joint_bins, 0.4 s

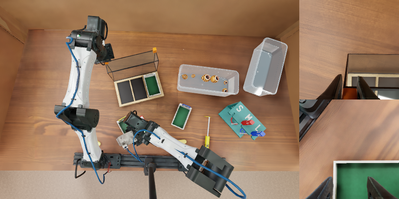R joints 60 103 58 -27 -27 -61, 125 103 58, -24 48 -85, 84 54 7, 35. L joints -6 131 138 -82 -6 -19, 491 231 188, 25 9 -96, 29 -96 -1, 16. Camera 156 9 862, 20 0 -98, 4 -100 0

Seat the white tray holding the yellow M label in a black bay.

128 129 127 130 128 129 96 128 128 128 128 128 128 29
